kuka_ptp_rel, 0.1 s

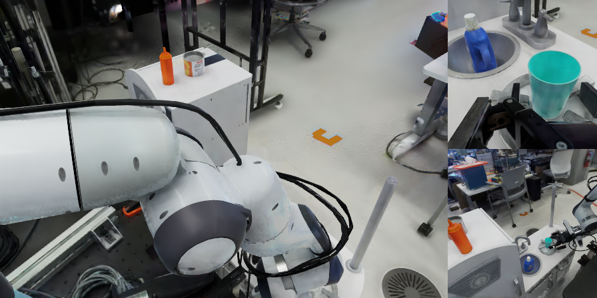R joints -14 99 -1 -63 100 118 20, 613 45 43, 49 77 -41, 84 -54 -1, 70. Camera 161 -345 913, 44 61 -66, 81 -58 0

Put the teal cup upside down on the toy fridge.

GRIP(66.1)
